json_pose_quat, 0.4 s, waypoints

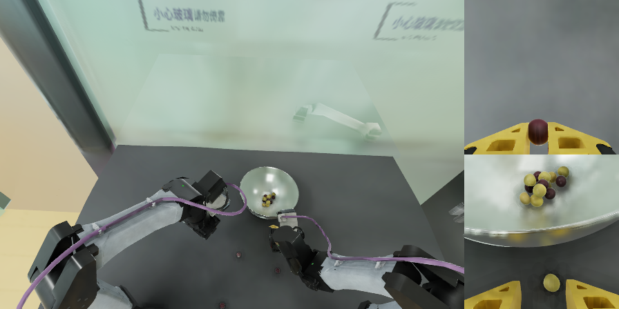R 278 -115 55, 81 16 -57, 18 -98 -1, 23. L 239 119 117, 15 -12 -98, -60 -80 1, 7. Camera -74 36 826, 65 2 -76, 5 -100 2
{"right": {"position": [0.278, -0.115, 0.055], "rotation": [0.048, -0.881, -0.077, -0.463], "gripper": 0.023}, "left": {"position": [0.239, 0.119, 0.117], "rotation": [0.034, 0.944, -0.314, 0.093], "gripper": 0.007}}

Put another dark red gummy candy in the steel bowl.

{"right": {"position": [0.277, -0.120, 0.050], "rotation": [0.038, -0.880, -0.076, -0.468], "gripper": 0.024}, "left": {"gripper": 0.002}}
